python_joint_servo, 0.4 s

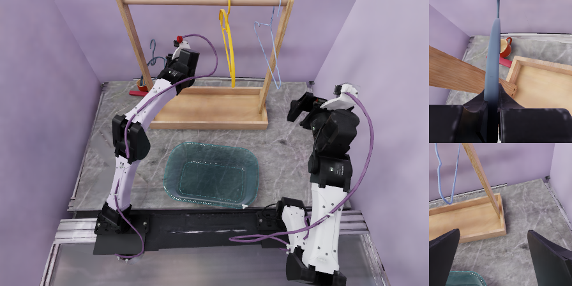R joints -13 40 64 -31 -6 13, 253 -331 394, 99 -10 -11, -13 -97 -22, 87. L joints -30 132 133 -36 -57 0, 557 147 260, 81 49 -31, 32 -82 -47, 6. Camera -195 -33 940, 51 -2 -86, -3 -100 1
right.servo_j([-0.226, 0.702, 1.123, -0.538, -0.111, 0.225])
right.gripper.move(0.087)
left.servo_j([-0.527, 2.307, 2.323, -0.625, -0.988, -0.008])
left.gripper.move(0.006)

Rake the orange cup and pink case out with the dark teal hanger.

left.servo_j([-0.587, 2.209, 2.333, -0.638, -0.998, -0.024])
left.gripper.move(0.000)
